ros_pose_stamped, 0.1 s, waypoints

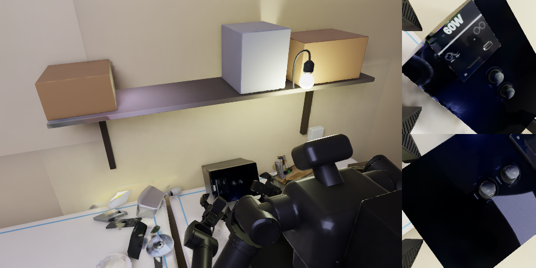R 505 -35 114, 88 7 -47, 42 -59 69, 108. L 506 168 82, 84 -47 -27, -54 -68 -50, 108. Camera -503 522 1060, 84 -23 -48, -29 -96 -4
right_pose: {position: {x: 0.5054, y: -0.0345, z: 0.1145}, orientation: {x: 0.756, y: 0.405, z: 0.471, w: 0.205}}
right_gripper: {position: 0.1078}
left_pose: {position: {x: 0.5063, y: 0.1677, z: 0.0824}, orientation: {x: -0.691, y: 0.400, z: -0.602, w: 0.011}}
left_gripper: {position: 0.1078}

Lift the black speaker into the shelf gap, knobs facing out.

right_pose: {position: {x: 0.5053, y: -0.0344, z: 0.1140}, orientation: {x: 0.757, y: 0.407, z: 0.469, w: 0.206}}
left_pose: {position: {x: 0.5386, y: 0.1584, z: 0.0624}, orientation: {x: -0.684, y: 0.372, z: -0.621, w: -0.087}}
